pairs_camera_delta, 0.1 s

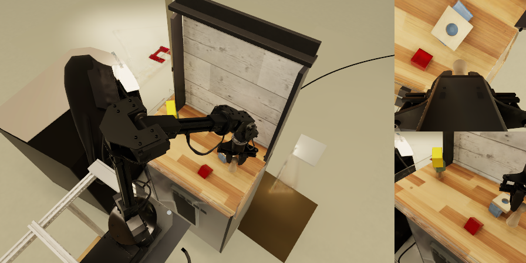R 99 72 712, -1 59 81, 99 13 -8, 18. Camera 717, -1 -57 -82

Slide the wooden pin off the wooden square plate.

position x=+3 y=+9 z=-3 rotation rx=+1.3 ry=+1.1 rz=+0.2 grip=-18
